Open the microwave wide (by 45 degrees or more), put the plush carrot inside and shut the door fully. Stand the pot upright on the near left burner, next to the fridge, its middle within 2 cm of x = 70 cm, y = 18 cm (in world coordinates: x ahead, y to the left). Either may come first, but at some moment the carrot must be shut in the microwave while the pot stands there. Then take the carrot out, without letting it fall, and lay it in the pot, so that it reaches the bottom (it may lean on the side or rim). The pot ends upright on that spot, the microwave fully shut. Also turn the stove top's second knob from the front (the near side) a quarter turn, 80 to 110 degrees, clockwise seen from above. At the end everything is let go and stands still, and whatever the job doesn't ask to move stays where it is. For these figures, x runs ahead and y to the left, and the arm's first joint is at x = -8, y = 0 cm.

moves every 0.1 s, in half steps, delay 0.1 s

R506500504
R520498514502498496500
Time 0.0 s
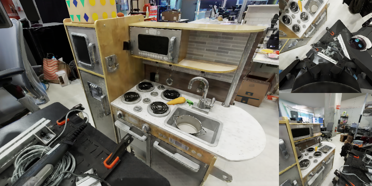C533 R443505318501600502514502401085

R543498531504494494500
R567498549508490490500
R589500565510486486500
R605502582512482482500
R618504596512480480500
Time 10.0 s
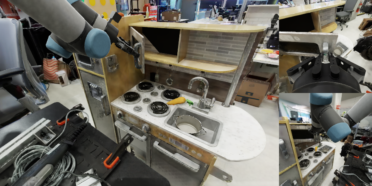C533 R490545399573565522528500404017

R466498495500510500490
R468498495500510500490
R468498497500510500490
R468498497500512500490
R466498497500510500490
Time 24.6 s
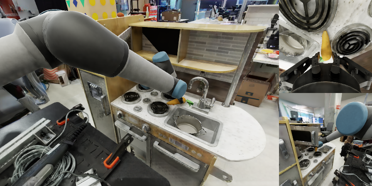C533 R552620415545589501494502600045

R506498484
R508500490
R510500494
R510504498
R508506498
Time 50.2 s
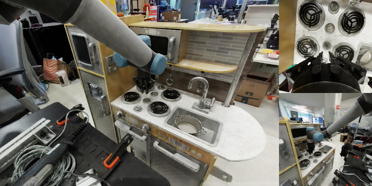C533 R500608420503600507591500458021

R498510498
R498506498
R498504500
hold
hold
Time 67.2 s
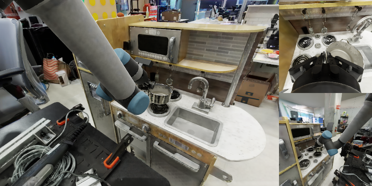C533 R508593411547573549574498433009

R496502502500496500491
R486510510498486500491
R468520519494474502491
R450530529492460504491
R433538535492448506491
R421540541496438506491
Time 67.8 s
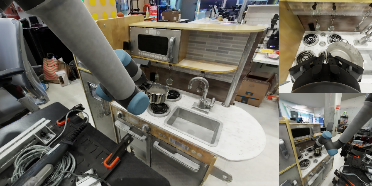C533 R502596415537575555585497447009

R411540541498434506491
R405536538502432506491
R403528532506432504491
R403520530512434504491
R412512525516440502491
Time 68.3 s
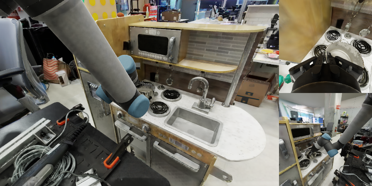C533 R484602423506576565600500491009

R422508519516450502491
R436504513516458502491
R452504509512470502491
R468504505508480502491
R486506502504492502491
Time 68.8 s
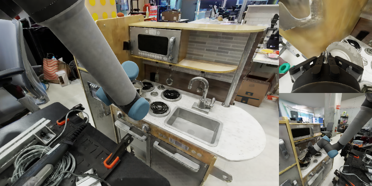C533 R467602428477567571595500530009

R496508498
R500508498
R500508498
R498508498
R498508498
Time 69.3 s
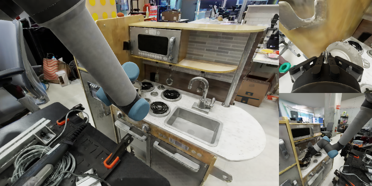C533 R465602428475565572595500533009

R500504500
hold
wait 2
R500514500
R500526500
R500534500
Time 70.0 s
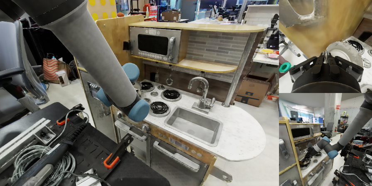C533 R465603428475565571595500533009

R500522500
R500514500
R500510500
R502510500
R502508502
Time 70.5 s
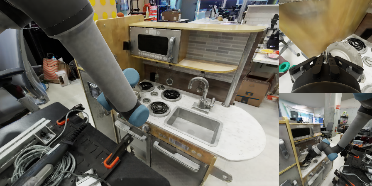C533 R465608428475565571595501533009

R502506500
R500506500
R500504500500500500514
R500504500498500500505
R500502500498500500505
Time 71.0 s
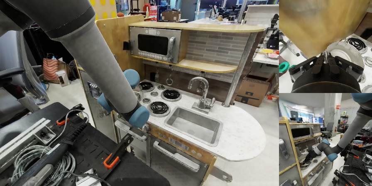C533 R465609428475565572594500533013

hold
hold
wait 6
R500500500500500500508
R500500500500500500508
R500500500500500500508
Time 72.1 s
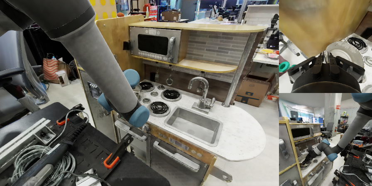C533 R465610428475566571594500533014

hold
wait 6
R500488498
R502476494
R502468490
R504468490
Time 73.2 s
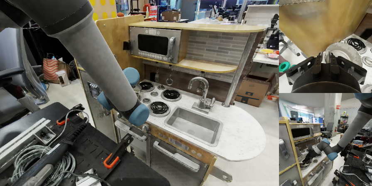C533 R465607427475566571594500533022

R502476492
R502484494
R502484492500500500512
R504476490500500500512
R504468488502500500511
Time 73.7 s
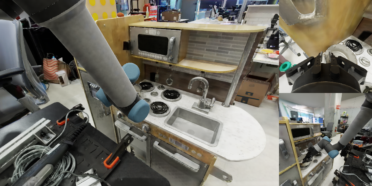C533 R466602426475566571594500533028

R504468486
R504468486
R504470488
R502478492
R502490494
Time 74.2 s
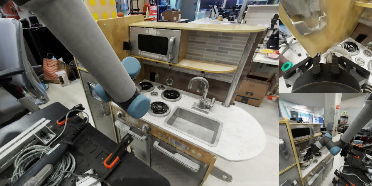C533 R467595424475566571594500533034

R500498496
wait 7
R504496498498502500500
R508486492496508502500
R514472484490518504500
R520458476486528506500
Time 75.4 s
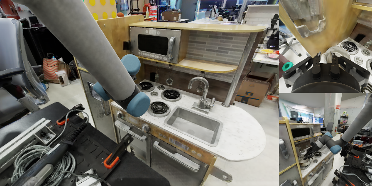C533 R468593423477566571595501530034

R527442466484536506500
R529430458484544506500
R531420447484550508500
R533414439484558508500
R533408431488562508500
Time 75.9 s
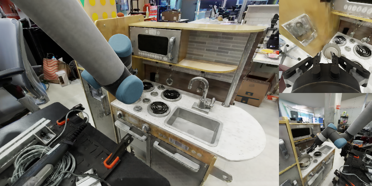C533 R473580415493573568600507503034

R531406423490566508500
R527406416494568506500
R523406412498568506500
R517410412502566504500
R513418414504562504500
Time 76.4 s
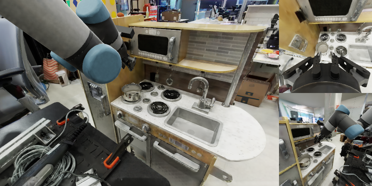C533 R480557396524578558586511449034

R509426418506558502500
R507438426508552502500
R505450436508542500500
R503462452506532500500
R503476470504520500500
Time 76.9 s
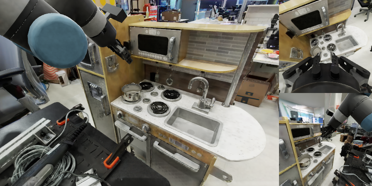C533 R481542379544576548559516421034

R500490486502510500500
R500500496
hold
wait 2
R512500510500498500500
R541494537500494496500
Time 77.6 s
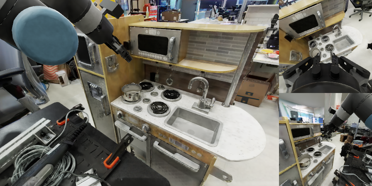C533 R482539376547575546554517417034

R583486573500486490500
R620482604498480484500
R644486622498476480500
R652494627498476478500
R646504620498476478500
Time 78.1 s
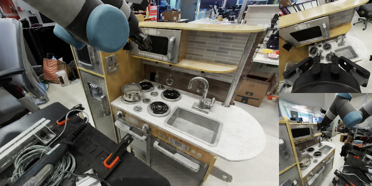C533 R504536396549570552565510425034

R630508606498478480500
R603512584498482484500
R565512553498488490500
R530512522498494496500
R508508504
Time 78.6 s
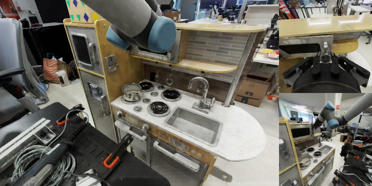C533 R527536415550564558576500435034

R502508498
R502508500
R502506500
R502506500
R500504500
hold
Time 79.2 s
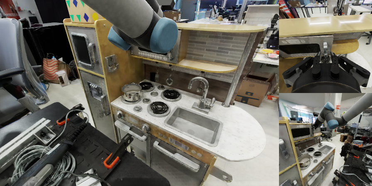C533 R528537415550564558576500435034

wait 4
R504508506
R510514510
R512518514
R512514514
R510512514500502500500
R508510510
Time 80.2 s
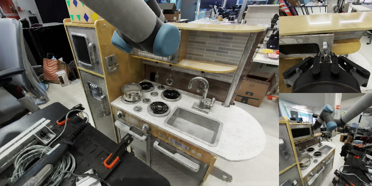C533 R530540418550564558576500435034

R506510510
R506508510
R506506510
R506506508
R504506508
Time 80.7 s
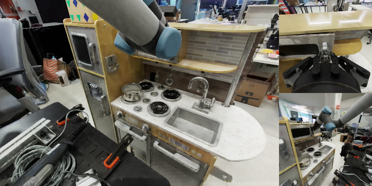C533 R532542419550565558576500435034

R504506508
R504504506
R504504506
R504502506
R502502506
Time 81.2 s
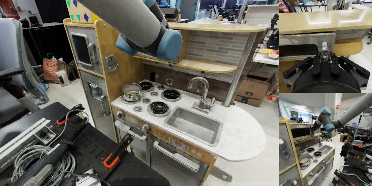C533 R533544421550565558576500435034

R502502504
R502502504
R502502504
R504500504
R502500504500502500489
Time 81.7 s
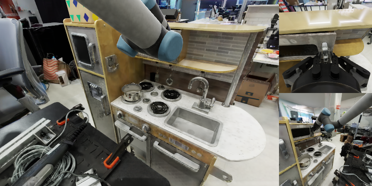C533 R533545421550565558576500435034

R500498504500502500489
R500498502500502500490
hold
hold
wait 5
R498500500500500500477
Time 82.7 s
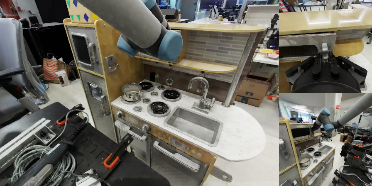C533 R534545422551565557575500434023

R498500500500500500477
R500500500500500500478
R500500500500500500483
R500500500500500500483
R500500498500500500483
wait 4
R502500500
R504500502
R504500504
R504500504500498500490
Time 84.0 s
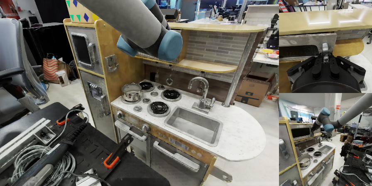C533 R534545422550565557575500434017

R504500504
R504500504
R506500504
R506500504500498500490
R504500504
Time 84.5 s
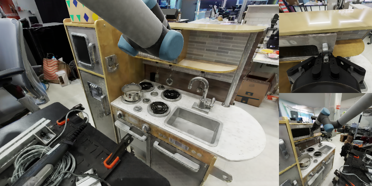C533 R534545423550565558576500435017

hold
hold
hold
hold
hold
R504500504
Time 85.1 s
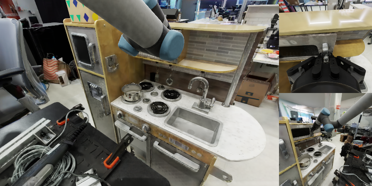C533 R534545422549565558576500435017

R504500504
R504500504
hold
R506500504
R504500504
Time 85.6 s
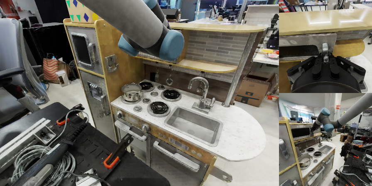C533 R534545422549565558576500435017

R504500504
hold
R504500504
R504500504
R504500504
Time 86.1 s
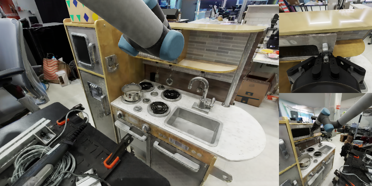C533 R534545422549565558576500435017

hold
R506500504
R504500504
R504500504
hold
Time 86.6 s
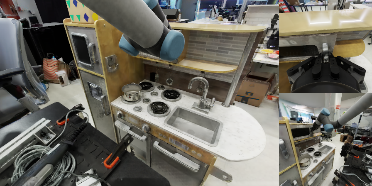C533 R534545423549565558576500435017

R506500504
R504500504
R504500504
hold
R506500506
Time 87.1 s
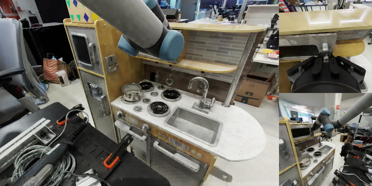C533 R534545422549565558576500435017

R504500504
R504500504
hold
R506500504
R504500504
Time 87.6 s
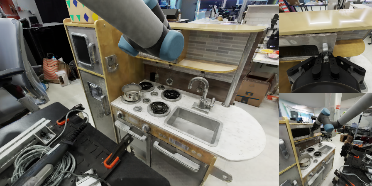C533 R534545422549565558576500435017

R504500504
hold
R506500504
R504500504
R504500504
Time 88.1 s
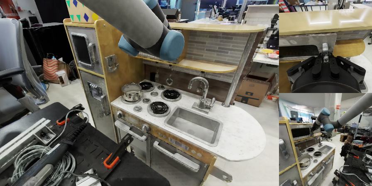C533 R534545423549565558576500435017

hold
R504500504
R504500504
R504500504
hold
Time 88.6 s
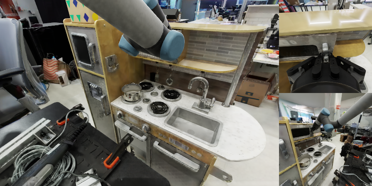C533 R534545423549565558576500435017

R504500504
R504500504
R504500504
hold
R506500504
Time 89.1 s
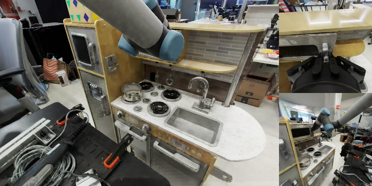C533 R534545422549565558576500435017

R504500504
R504500504
hold
R506500504
R504500504
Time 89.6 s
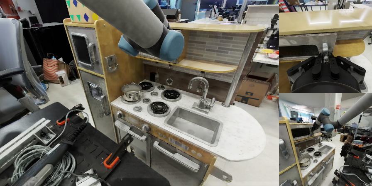C533 R534545422549565558576500435017

R504500502
hold
R506500504
R496500496500504498490
R488500486500508498490
